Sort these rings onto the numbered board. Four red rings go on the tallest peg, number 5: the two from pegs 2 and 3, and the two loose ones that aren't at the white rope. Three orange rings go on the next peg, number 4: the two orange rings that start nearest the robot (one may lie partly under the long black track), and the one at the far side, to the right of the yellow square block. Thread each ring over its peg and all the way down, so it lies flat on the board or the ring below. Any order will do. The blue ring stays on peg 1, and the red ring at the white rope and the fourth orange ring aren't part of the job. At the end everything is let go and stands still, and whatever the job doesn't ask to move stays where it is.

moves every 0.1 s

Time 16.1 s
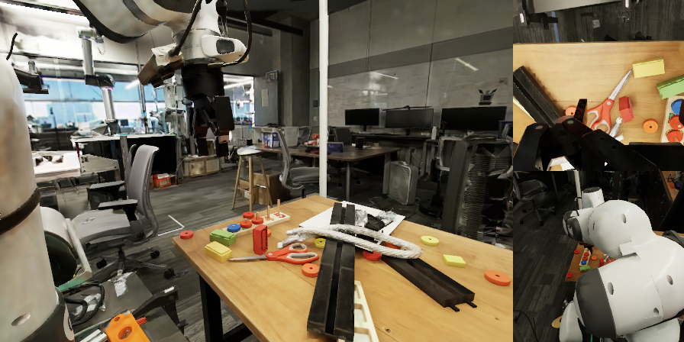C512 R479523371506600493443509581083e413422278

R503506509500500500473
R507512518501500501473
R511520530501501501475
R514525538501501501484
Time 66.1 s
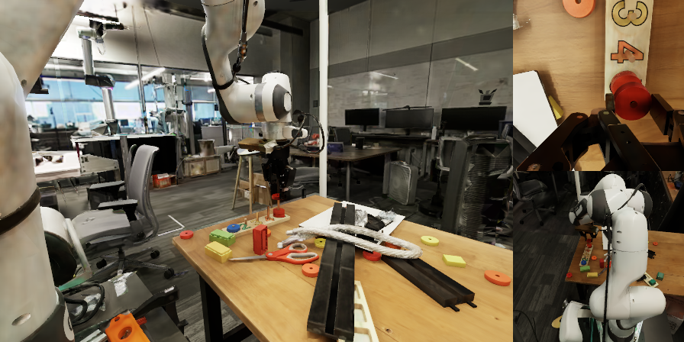C512 R516562438499600500443500582036e474439342

hold
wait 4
R500501500
R501502501
R501503502
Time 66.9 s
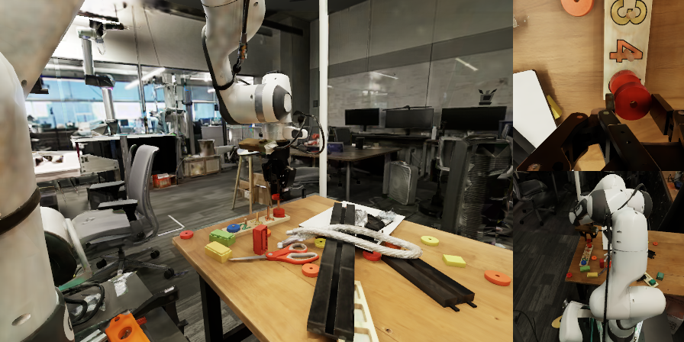C512 R516563438499600500443500582036e474439342

R501503502
R501502502
R502501502
R502500502
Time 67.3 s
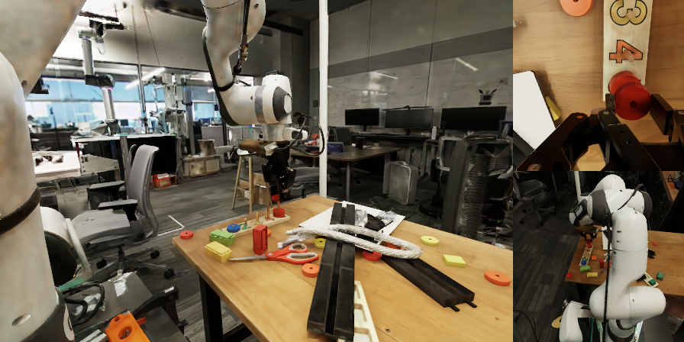C512 R516563438499600500443499582036e474439343

R502500502
hold
hold
hold
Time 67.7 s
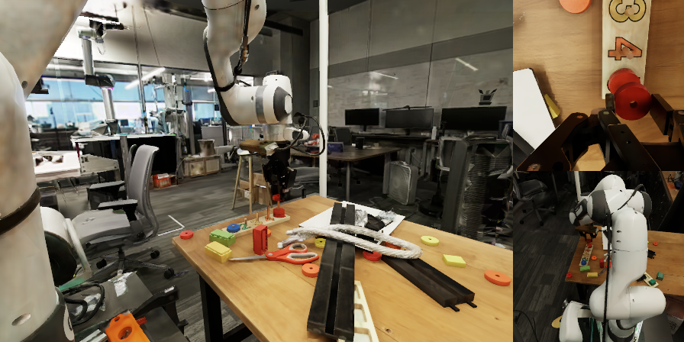C512 R516563439499600501443499582036e475440343

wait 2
R499500499
R499501499
R500502499
R500503499
R500505500
R500506500
R500507501
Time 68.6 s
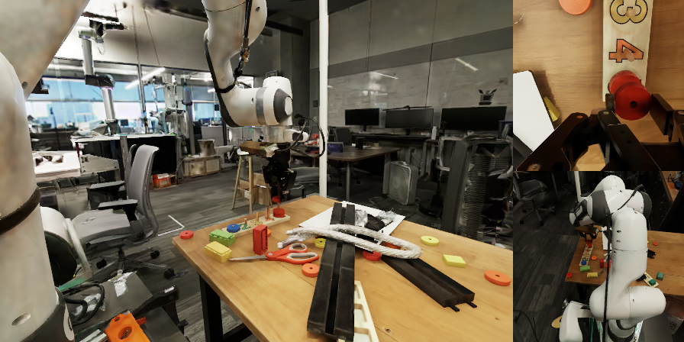C512 R516565438499600500443499582036e475440343

R501509501
R501509502
R502510502
R502510502
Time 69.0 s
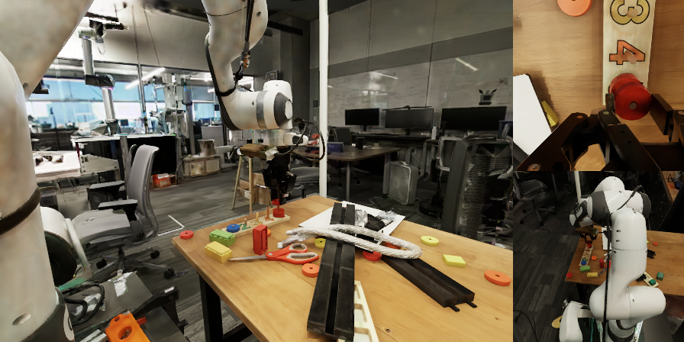C512 R516567438498600500443499582036e476441344

R502509502
R502509502
R502510502
R502510502
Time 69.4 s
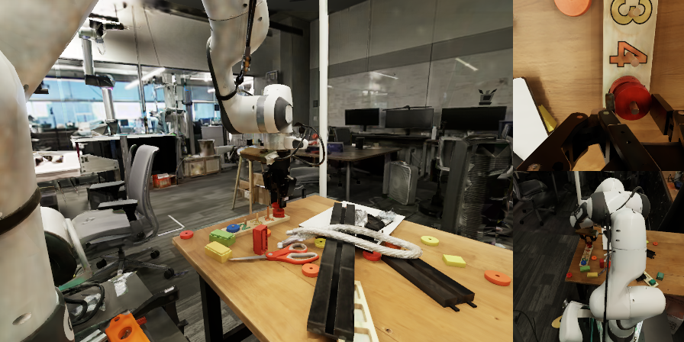C512 R516570438498600500443499582036e476442345

R502508502
R502506502
R503504501
R503503501
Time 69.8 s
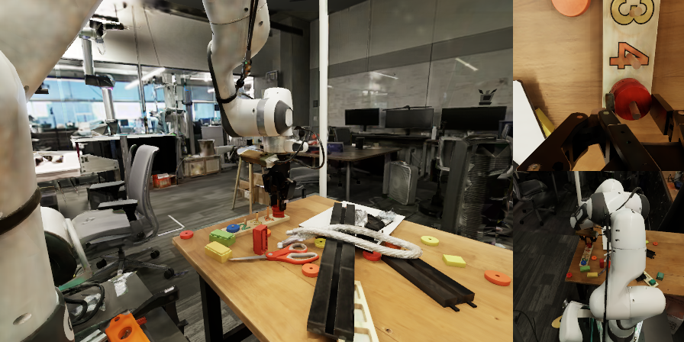C512 R516572438498600500443499582036e477443346

R503502501
R502501501
R502501501
R502501501
R502501501
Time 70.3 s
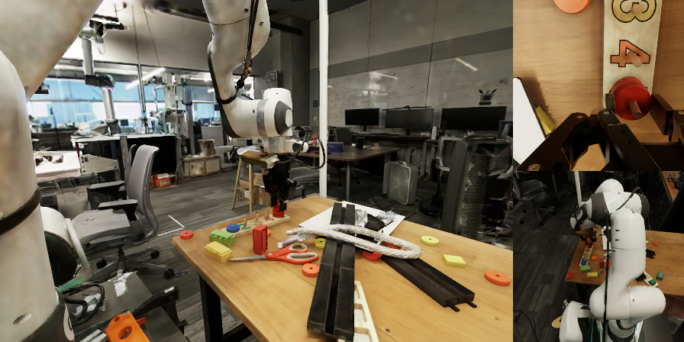C512 R516572439499600500442499582036e477443346

hold
hold
hold
hold
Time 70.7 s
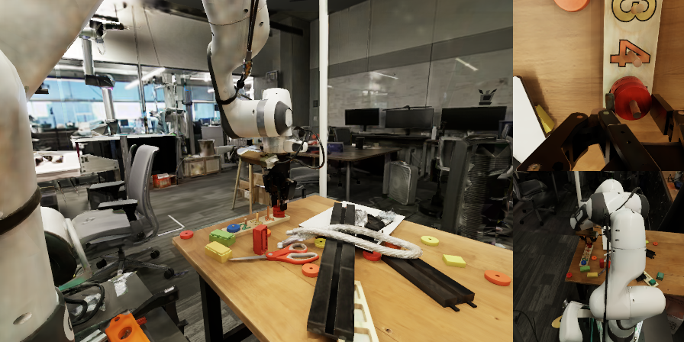C512 R516572439500600500443500582036e477444346

hold
R500500499500500500520
R500500499500500500520
R500500499500500500520
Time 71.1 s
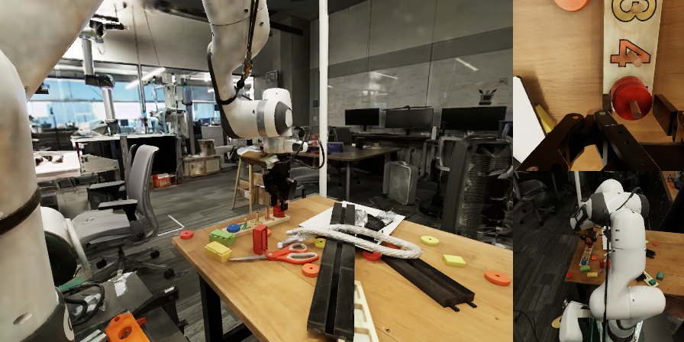C512 R517572439500600500443500582046e477444346

R499499499500500500514
R499489500500500500506
R499479500
R486466494500495500500
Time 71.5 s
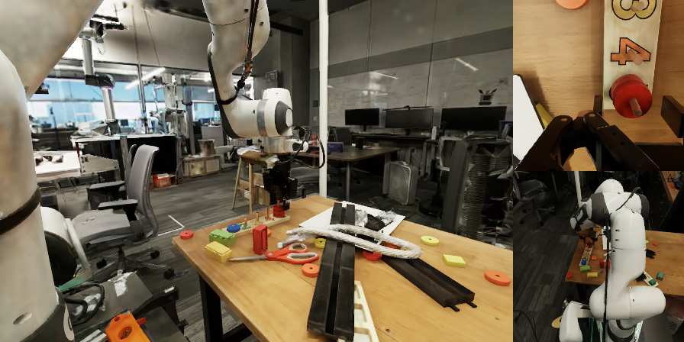C512 R517571439500600501443499582056e476443345

R471456488500490500500
R457461480499486501500
R448471471498485502500
R447481465497485502500
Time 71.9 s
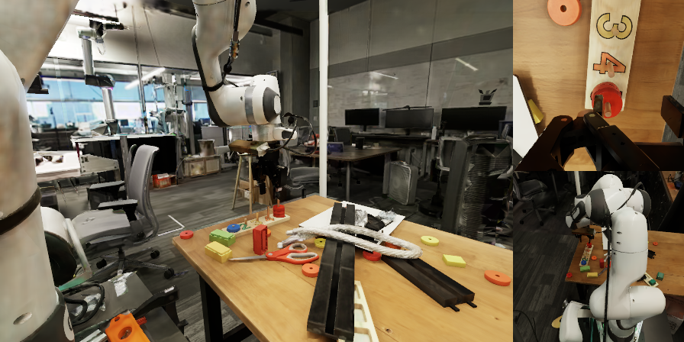C512 R507563439501600502435499576056e471437341

R448488464497486502500
R449491466499486501500
R450492469500486501500
R450492469500485501500
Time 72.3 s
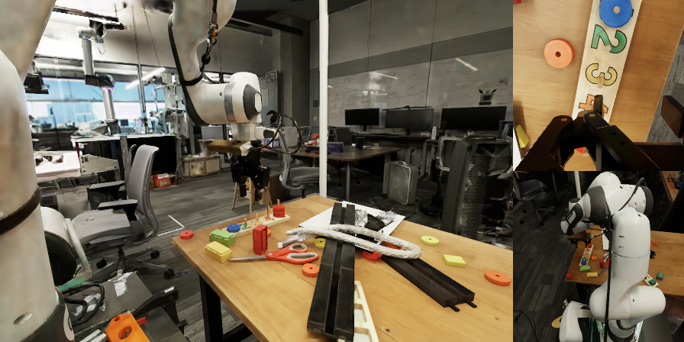C512 R493562432500600500426500567056e466431337

R450492470500485501500
R451491471500486501500
R451491471501486501500
R451490471501486501500
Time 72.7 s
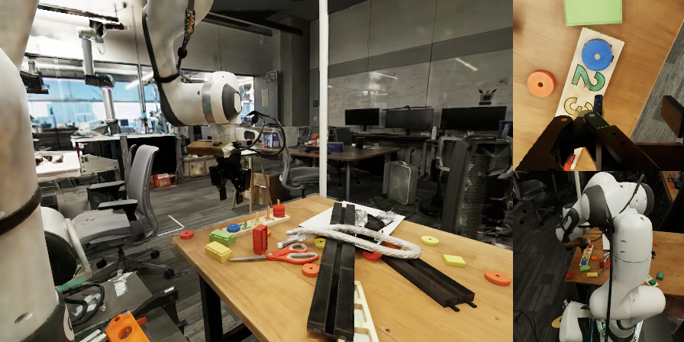C512 R479562426500600499417500556056e460427333

R452491472501486501500
R453492472501486501500
R453493472501486501500
R454495472500487501500
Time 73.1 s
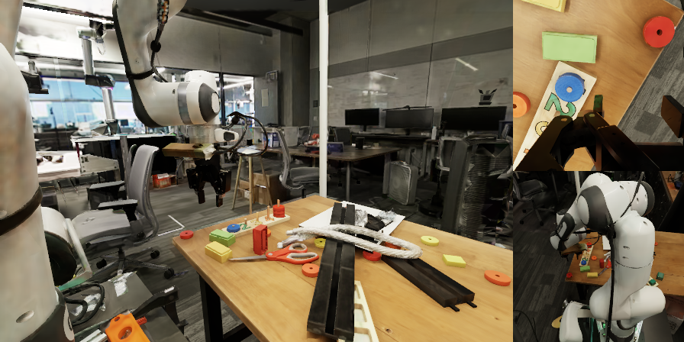C512 R465562420500600500411500545056e454424329

R457501474500487500500
R462505477501488500500
R468508480501489501500
R480505484501491500500
